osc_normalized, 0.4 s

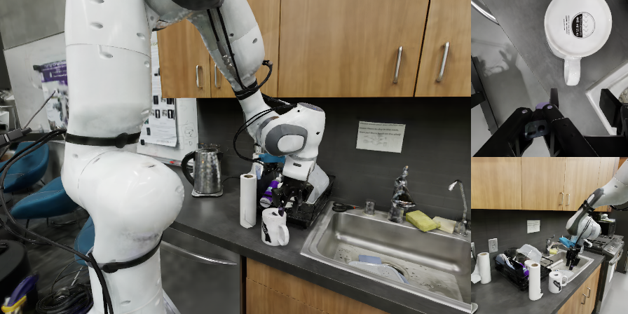R 495 19 156, 8 24 -97, 94 -33 -1, 49. Camera -100 -397 516, 65 72 -25, 74 -67 -1

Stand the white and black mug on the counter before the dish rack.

[0.000, 0.000, 0.000, 0.000, 0.000, 0.000, -0.10]
